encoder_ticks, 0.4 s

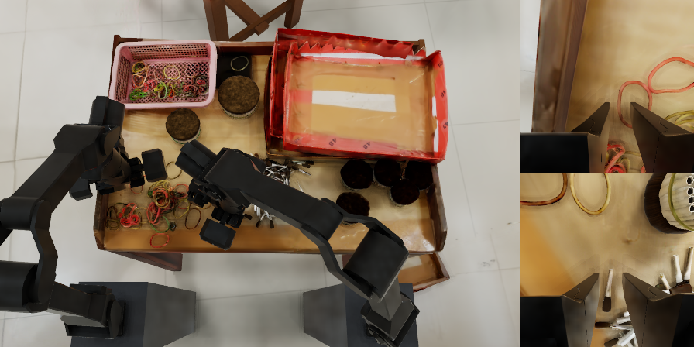R joints 53 114 80 -55 0 -13, 220 24 19, 1 1 -100, 92 -40 1, 19. L joints -3 96 55 -49 0 -18, 272 253 15, 1 0 -100, 26 -97 0, 18. Camera 28 -15 882, 30 -1 -95, 0 -100 2
2656,3348,2958,1424,2049,1898,19,2010,3142,2674,1495,2048,1840,18

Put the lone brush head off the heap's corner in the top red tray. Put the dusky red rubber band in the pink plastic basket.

2655,3356,2951,1437,2049,1895,20,2010,3149,2666,1509,2048,1843,18
